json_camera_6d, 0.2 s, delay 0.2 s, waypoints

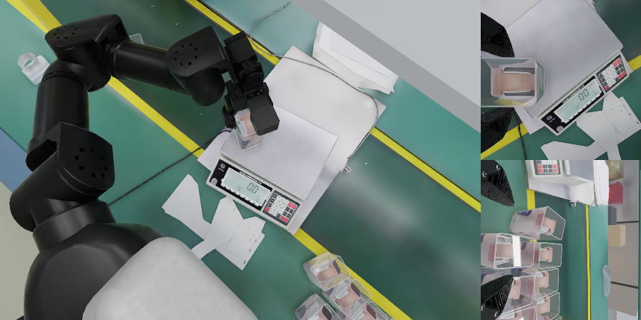R 169 429 748, 60 -49 63, 72 68 -16, 92. L 21 -100 809, 6 37 93, -94 34 -8, 66. Camera 1008, 0 -22 -98
{"right": {"position": [0.169, 0.429, 0.748], "rotation": [0.352, -0.550, -0.757, 0.718, 0.678, -0.158], "gripper": 0.092}, "left": {"position": [0.021, -0.100, 0.809], "rotation": [0.347, 0.865, -0.363, -0.936, 0.342, -0.079], "gripper": 0.066}}

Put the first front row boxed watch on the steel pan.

{"right": {"position": [0.168, 0.451, 0.747], "rotation": [0.375, -0.517, -0.770, 0.669, 0.725, -0.161], "gripper": 0.092}, "left": {"position": [0.053, -0.038, 0.802], "rotation": [0.328, 0.870, -0.369, -0.943, 0.325, -0.073], "gripper": 0.040}}
